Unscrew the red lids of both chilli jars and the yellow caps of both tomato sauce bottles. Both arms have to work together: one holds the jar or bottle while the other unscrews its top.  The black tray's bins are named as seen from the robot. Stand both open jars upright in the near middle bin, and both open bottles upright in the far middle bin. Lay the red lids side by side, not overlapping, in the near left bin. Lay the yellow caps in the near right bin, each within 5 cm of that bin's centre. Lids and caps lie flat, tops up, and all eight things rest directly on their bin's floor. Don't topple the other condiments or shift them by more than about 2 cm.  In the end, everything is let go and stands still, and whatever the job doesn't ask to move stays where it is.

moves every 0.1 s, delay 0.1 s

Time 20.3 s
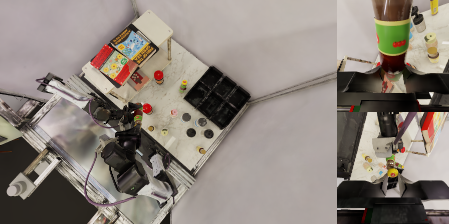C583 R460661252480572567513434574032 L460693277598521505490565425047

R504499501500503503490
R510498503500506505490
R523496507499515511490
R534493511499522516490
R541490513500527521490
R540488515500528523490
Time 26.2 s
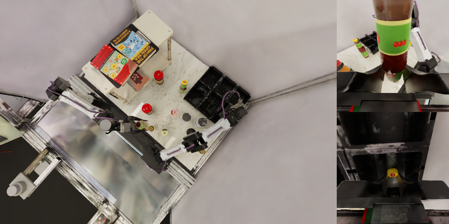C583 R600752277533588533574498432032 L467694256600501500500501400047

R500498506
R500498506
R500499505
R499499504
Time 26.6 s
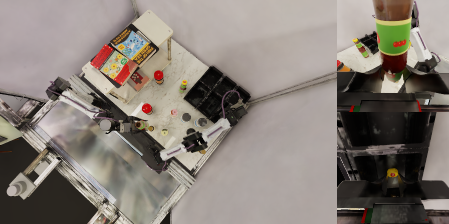C583 R600752278534588534574498433032 L467694256600501500500501400047

hold
hold
hold
R499501498
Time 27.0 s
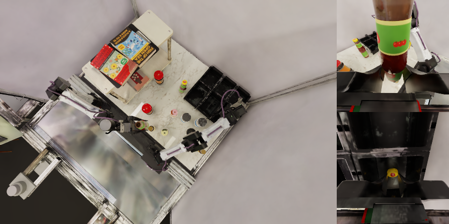C583 R601751279534587534574497433032 L467694256600501500500501400047

R499501498
R499500498
hold
hold
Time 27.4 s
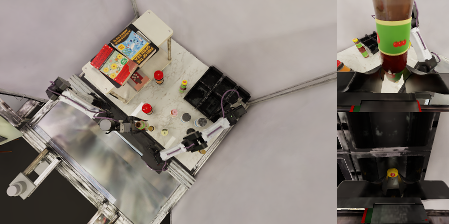C583 R600752279534588534575497434032 L467694256600501500500501400047

hold
R500498499
R500498499
R500498499500500500514
R500498499500500500510
R500497500500500500508
R500497500
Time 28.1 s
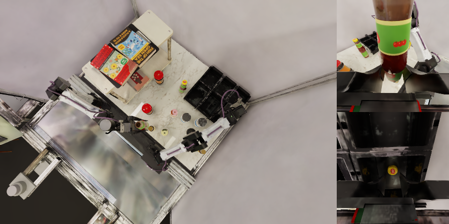C583 R600752279534588534575497434041 L467694256600501500500501400047

R499488499
R498479498502500499500
R496458495504500497500
R494436493506500495500
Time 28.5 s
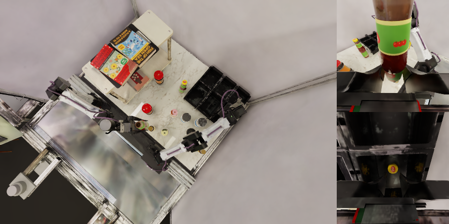C583 R599752278533588533575497434041 L467694256600501500500501400047

R488420490508499494500
R484414488510498494500
R467421486512494496500
R451431487512490499500
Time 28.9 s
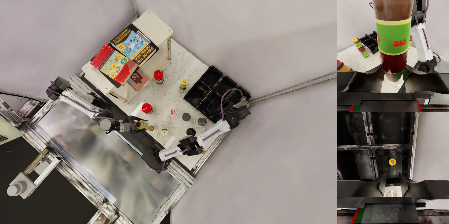C583 R596727276540582540575496434041 L467694256600501500500501400047

R438438488513487500500
R436434494515485498500
R434435495517485497517
R432436497518485496517
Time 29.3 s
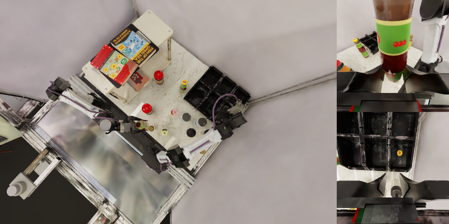C583 R577708271536577553582501442045 L467694256600501500500501400047

R429441496519486496512
R427444497519486495500
R426446498520487494500
R426446499521488494500
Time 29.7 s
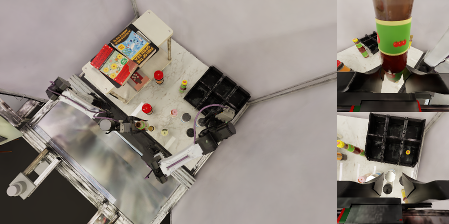C583 R555690266535565567587503451057 L467694256600501500500501400047

R425446501521488494500
R426447501521488494500
R427448501521489495500
R427450500521489496500
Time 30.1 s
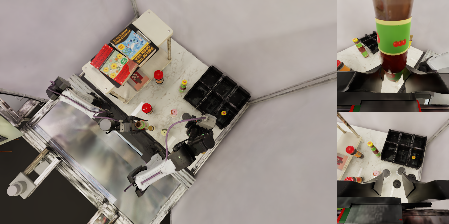C583 R531673263534547581592501461057 L467694256600501500500501400047

R428450500520489496500
R429450499520490496500
R428453498518488497500
R430455496517489498500
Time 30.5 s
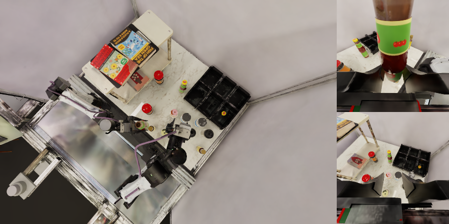C583 R505657261525527593597499475057 L467694256600501500500501400047

R434463494514486500500
R437469494512484501500
R442480492508480502500
R442489492505477502500
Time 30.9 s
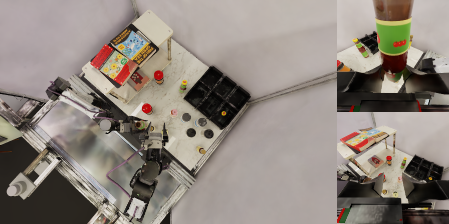C583 R478649257498515599600498502057 L467694256600501500500501400047

R453494494503479502500
R460498497502482502500
R474501501500488502500
R482501505500492502500
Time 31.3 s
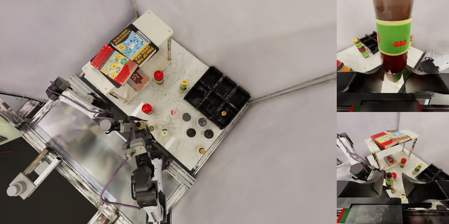C583 R464648253474513596596498526057 L467694256600501500500501400047

R491498507501497503500
R496497508
R497495508
R497493507502500502500
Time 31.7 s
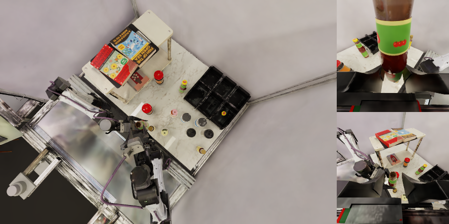C583 R461650253470514594595498531057 L467694256600501500500501400047

R497493507
R497493507
R498494507
R499496507
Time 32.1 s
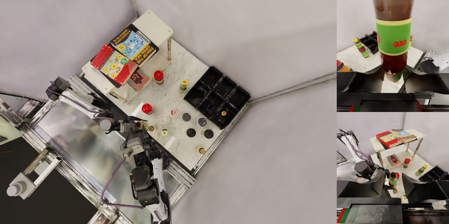C583 R461649253469512594595499531057 L467694256600501500500501400047

R499498506
R499499503
R500500501
hold
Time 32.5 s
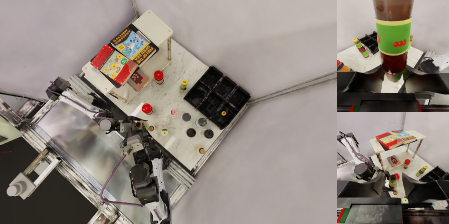C583 R460648255470512595595499531057 L467694256600501500500501400047

R501499498
R500499498
R500499498
R500499498
R500499498
R500499498
R500499498
R500499498
R500505500
R500512502
R499525505500500500500
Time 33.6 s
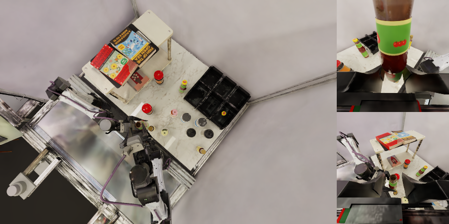C583 R461648254470511595595499530057 L467694256600501500500501400047

R498537509
R497540511
R496536511
R497524510
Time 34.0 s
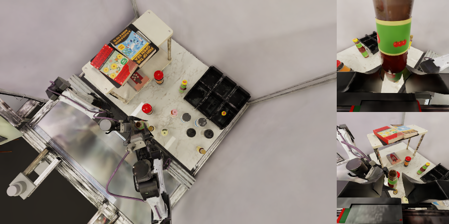C583 R461661256471513595595500530057 L467694256600501500500501400047

R497516508
R497506506
R498503505
R498503504500501500460
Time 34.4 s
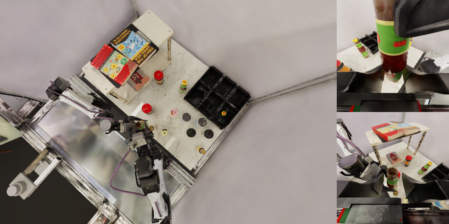C583 R460664257470511595595500530057 L467694256600501500500501400047

R499505504499501500460
R499506503499501500470
R499506503499501500486
R499506503499501500486
